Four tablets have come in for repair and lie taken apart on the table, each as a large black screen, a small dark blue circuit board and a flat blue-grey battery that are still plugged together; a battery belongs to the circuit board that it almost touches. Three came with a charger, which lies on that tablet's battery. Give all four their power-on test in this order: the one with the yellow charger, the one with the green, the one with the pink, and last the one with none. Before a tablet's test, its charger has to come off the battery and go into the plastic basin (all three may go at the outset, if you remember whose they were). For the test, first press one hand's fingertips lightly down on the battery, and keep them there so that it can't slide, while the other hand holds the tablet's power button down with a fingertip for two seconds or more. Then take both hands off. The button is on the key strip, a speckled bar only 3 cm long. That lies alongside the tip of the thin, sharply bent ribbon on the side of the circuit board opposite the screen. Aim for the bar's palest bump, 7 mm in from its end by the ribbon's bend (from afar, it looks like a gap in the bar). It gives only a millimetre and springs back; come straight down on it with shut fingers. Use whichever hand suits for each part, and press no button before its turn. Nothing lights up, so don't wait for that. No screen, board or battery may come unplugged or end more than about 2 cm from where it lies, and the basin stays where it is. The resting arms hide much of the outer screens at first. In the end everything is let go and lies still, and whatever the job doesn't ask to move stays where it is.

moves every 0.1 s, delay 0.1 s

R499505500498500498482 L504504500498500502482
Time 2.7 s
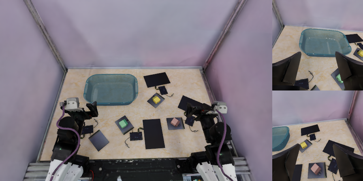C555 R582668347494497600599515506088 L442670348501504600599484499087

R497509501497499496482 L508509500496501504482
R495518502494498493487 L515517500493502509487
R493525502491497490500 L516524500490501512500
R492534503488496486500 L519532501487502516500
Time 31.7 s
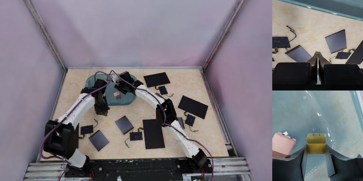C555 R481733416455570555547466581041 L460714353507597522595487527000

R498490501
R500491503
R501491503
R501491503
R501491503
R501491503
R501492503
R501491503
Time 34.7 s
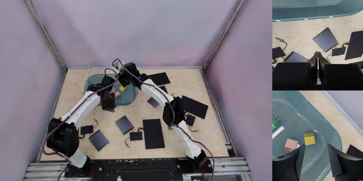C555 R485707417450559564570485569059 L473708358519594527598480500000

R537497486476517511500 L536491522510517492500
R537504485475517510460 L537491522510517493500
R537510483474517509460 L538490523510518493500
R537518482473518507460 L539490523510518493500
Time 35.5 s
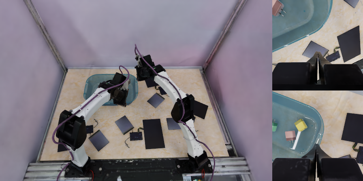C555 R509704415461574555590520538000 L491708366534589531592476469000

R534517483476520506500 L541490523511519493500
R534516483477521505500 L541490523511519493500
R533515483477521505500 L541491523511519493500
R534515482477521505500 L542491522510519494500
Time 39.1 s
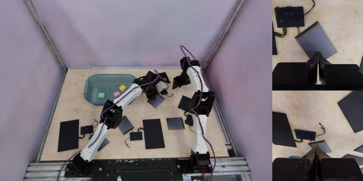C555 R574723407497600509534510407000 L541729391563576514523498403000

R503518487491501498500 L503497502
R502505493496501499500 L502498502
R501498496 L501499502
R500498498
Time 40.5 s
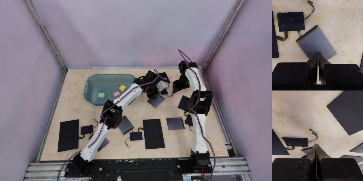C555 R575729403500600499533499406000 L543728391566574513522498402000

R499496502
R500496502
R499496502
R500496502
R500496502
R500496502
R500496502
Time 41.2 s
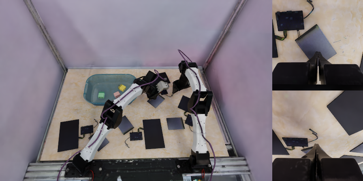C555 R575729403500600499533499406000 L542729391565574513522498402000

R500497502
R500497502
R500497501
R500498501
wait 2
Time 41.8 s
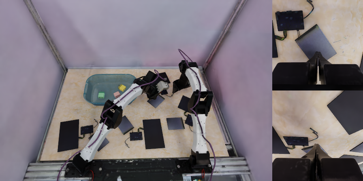C555 R575728403499600500533500406000 L542729391565575513522498402000

R499502500
R500502500
R500502500
R500506501 L501506500
R500510502 L501512500
R500510502 L501512500
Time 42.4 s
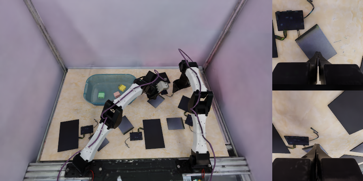C555 R575728404499600501533501406000 L542730391565575513522498402000

R501514503 L501509502
R501518502 L502503504
R501520501 L503502504
R500523500497500500500 L502503502
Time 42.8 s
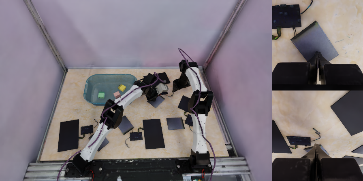C555 R575728405499600503533503406000 L542735391564576512522497402000

R500525498496499500500 L502502501501500499500
R500527495495499500500 L501503501
R500527494494499500500 L501505501500500500500
R500527493494499500500 L501506501
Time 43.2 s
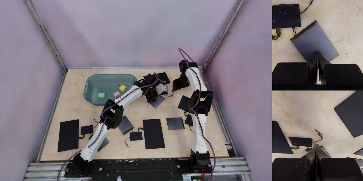C555 R575729406499600505533504406000 L542735391565575512522497402000

R500524494495499500500 L501507501
R500524494495499500500 L501508501
R500523493495499500500 L500509501
R500520494495499500500 L500510501499500501500
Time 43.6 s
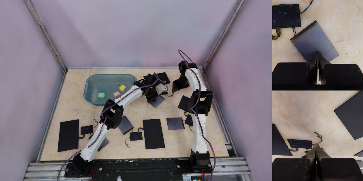C555 R575731406499600504533504406000 L542735391565575512522497402000

R500519494495499500500 L501510500
R500517494495499500500 L501510500
R500517494495499500500 L501510500
R500516494495499500500 L500510501
R500516494495500500500 L500510501
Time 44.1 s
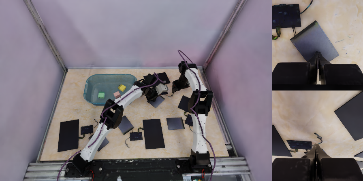C555 R575732406499600504533504406000 L542735391565575512522497402000

R500514495496500500500 L500510501
R500508496 L501510500
R500502498 L501510500
L501510500
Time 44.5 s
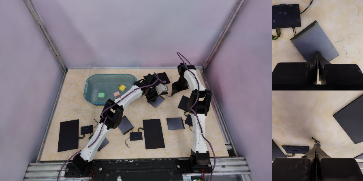C555 R575736405499600500534500406000 L542735391565575512522497402000

L500510501
L500510501
L500510501
L501510500
L501510500
L501510500
L500510501
L500509501
L500509501
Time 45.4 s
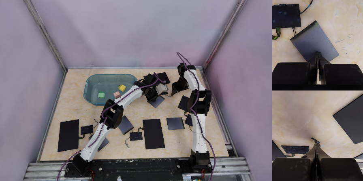C555 R575736405499600499534500406000 L542735391565575512522497402000

L501509500
L501509500
L501509500
L500509501
L500509501
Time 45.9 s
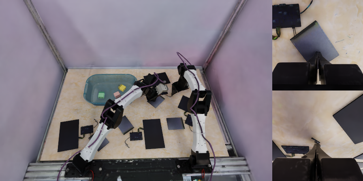C555 R575736405499600499534500406000 L542735391564576512522497402000

R500500500 L500509501
R500501499 L501509500
R500503499499500500500 L501509500
R500505498 L501509500
R500505498 L500509501
R500507498 L500509501
R500508498498500500500 L500509501
R500509497 L501509500
R500510497 L501509500
R500511497497500500500 L501509500
R500511497 L500509501
R500510497 L500509501
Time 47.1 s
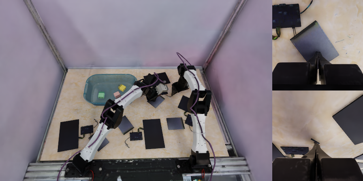C555 R575737404500600499534499406000 L542735391564576512522497402000

R500508498 L500509501
R500507498 L501509500
R500506498 L501509500
R500506498 L501509500
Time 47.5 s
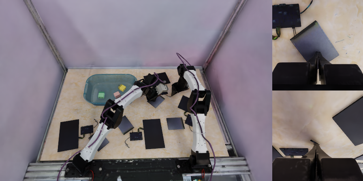C555 R575738404499600498534498406000 L542735391564576512522497402000

R500506498 L500509501
R500506498 L500509501
R500506498 L500509501
R500505498 L501509500
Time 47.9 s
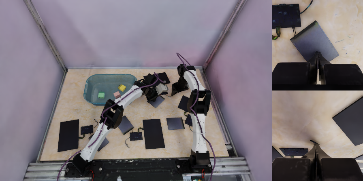C555 R575738404499600498534498406000 L542735391564576512522497402000

R500506498 L501509500
R500506498 L501509500
R500506498 L500509501
R500506498 L500509501
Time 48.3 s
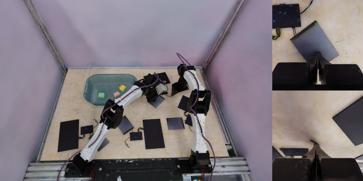C555 R575738404499600498534498406000 L542735391564576512522497402000

R500506498 L500509501
R500506498 L501509500
R500506498 L501509500
R500506498 L501509500
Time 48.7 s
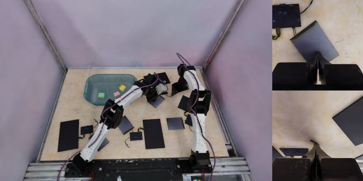C555 R575738404499600498534498406000 L542735391564576512522497402000

R500506498 L500509501
R500505498 L500509501
R500506498 L500509501
R500506498 L501509500
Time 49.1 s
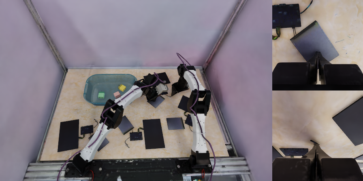C555 R575738404499600498534498406000 L542735391564576512522497402000

R500506498 L501509500
R500506498 L501509500
R500506498 L500509501
R500506498 L500509501
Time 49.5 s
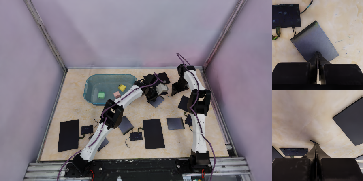C555 R575738404499600498534498406000 L542735391564576512522497402000

R500506498 L500509501
R500506498 L501509500
R500506498 L501509500
R500501498 L501509500
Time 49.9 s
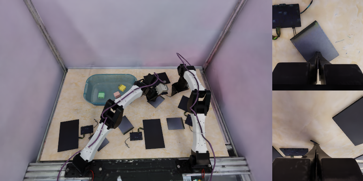C555 R575738404499600498534498406000 L542735391564576512522497402000

R500496498 L500508501
R500496498 L500502501
R500496498 L500497501
R500496498 L500489500
R500496498 L500481499
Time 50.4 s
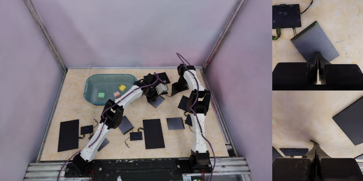C555 R575738404499600497534497406000 L542735391564576512522497402000

R500496498 L492478487502504504500
R500496498 L484477476505508507500
R499489498 L476481463508513511500
R499481498 L473475455510516512500
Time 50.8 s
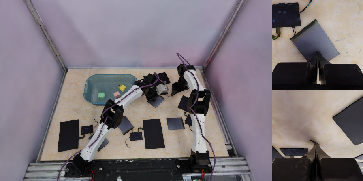C555 R576738404499600497534497406000 L540735389562578511519499402000

R499479498 L479475463510515510500
R488477493502498499500 L480474466511516509500
R477477485502496498500 L479472469513517508500
R475478484503496498500 L480471473512515507500
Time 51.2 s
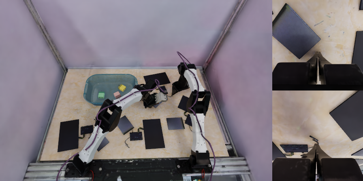C555 R575736402499600493534494406000 L533736376552585506505504400000

R465470488508494498500 L483468475512514505500
R460466493513494498500 L486469477512514505500
R458469489513495498500 L482474472511515506500
R467474494512496498500 L486474478509512504500
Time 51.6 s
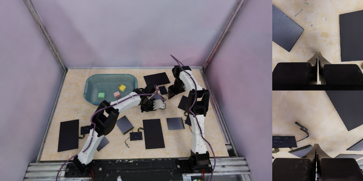C555 R566734393501599490540490409000 L527735367545589505491511401000

R466478495512497498500 L486473479509513504500
R466482494512497498500 L486473479509513504500
R462483487511496498500 L480476473509514506500
R466481491511497499500 L484477476507512504500
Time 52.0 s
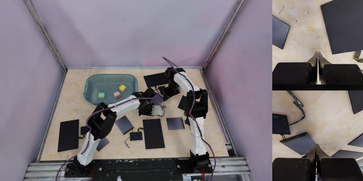C555 R557733388503600492545491411000 L523734361540592505479515403000

R464479493512497499500 L484477475507513505500
R464480493512497499500 L483478475507514505500
R462482487511497499500 L478481470506515507500
R466483489510497499500 L481481473505512506500
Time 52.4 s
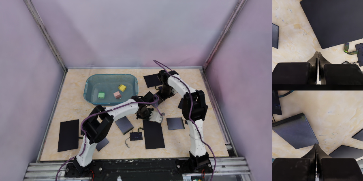C555 R546732382505600495550493413000 L519733354535594505466517407000

R465482488510497500500 L481480473505513506500
R465482489510497500500 L479481473505513506500
R462483485510497499500 L474483468504515508500
R467482488510497500500 L478484473503512507500
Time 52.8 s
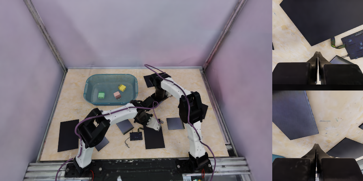C555 R536732376507600497554494416000 L515732346529595504454518413000

R465482487510497500500 L479484473503513507500
R465482486510497500500 L477485472503513507500
R462482484510497500500 L472487467503515509500
R466482487509497500500 L476486471502513507500
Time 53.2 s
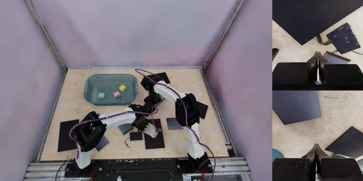C555 R526732370510600500559494419000 L511731339524597503443517419000

R465482486509497501500 L477486472502513507500
R465482487509498500500 L476487472502514507500
R461482485509497500500 L471489467502515509500
R465483488508497501500 L474489471501513508500
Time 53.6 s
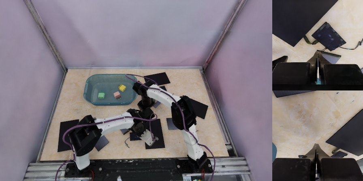C555 R516731363511599503563496422000 L507730332518598502433514427000

R465488485507497500500 L475489472501513508500
R467494483505498498500 L474490473501513508500
R463496481505497497500 L470492468500515510500
R467496483505497498500 L473491472500513509500
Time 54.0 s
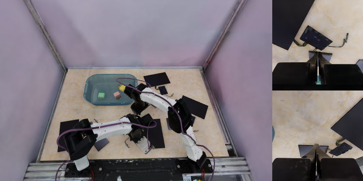C555 R506729358511599508567499425000 L503730324512599501424511436000

R471495483504497498500 L474491475500512508500
R477494487504499498500 L475492479500510507500
R479494491505499499500 L474494479500509507500
R480496490504499499500 L477493480499509507500
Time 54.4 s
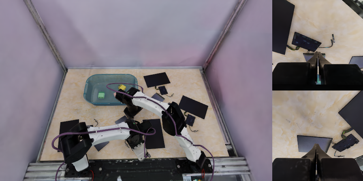C555 R498729352512599509570498428000 L500730319508600501417507444000

R483496489504498499500 L479493483499508506500
R487494494504499499500 L482493488499505505500
R490495496504500499500 L481494489500505505500
R491495497504500500500 L482494489500504504500
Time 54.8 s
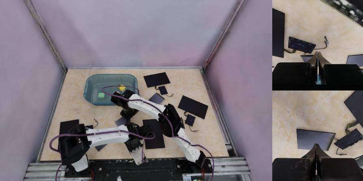C555 R492730349513599510571498430000 L497730315504600500413504450000

R490496496504500500500 L482495488500505504500
R488497495504499500500 L482495489499505504500
R487497494504498500500 L483495490499505504500
R487497495504499500500 L483495490499504504500
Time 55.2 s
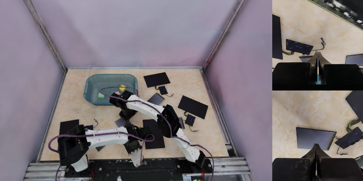C555 R491731348514598511572497430000 L496730313503600500412502453000

R491496497504499500500 L484494491500504504500
R493494499504500501500 L485493492500503504500
R495493500504500501500 L486492494500502503500
R496493500504500501500 L486492495500502503500
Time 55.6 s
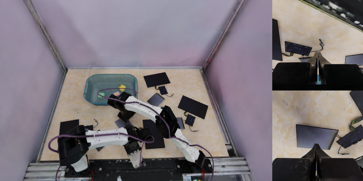C555 R489732347514598511572497431000 L496731312502600500411501454000

R496493500504500501500 L486492495499502503500
R496493500504500501500 L486492495499502503500
R496493500503500501500 L487493495499501503500
R496493500 L490497496
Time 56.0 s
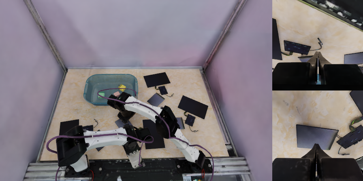C555 R489732347515598512572498431000 L494729311501600500411501455000

R497493501 L493500497
R498494502 L497502498
R498494502
R498494502
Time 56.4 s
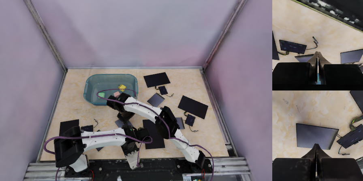C555 R489732346515598513572498431000 L492729310499600499410498456000

R498494502 L502501501
R498494502 L502501501
R499495501 L502501501
R499496501 L502501501
